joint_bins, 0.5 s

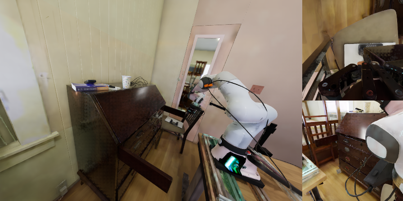R joints -55 54 -25 -90 53 135 -15, 208 -667 -50, 25 0 -97, 97 -5 25, 0. Camera 348 584 438, 32 -89 -32, -91 -39 16

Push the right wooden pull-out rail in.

131 131 129 134 127 127 135 1
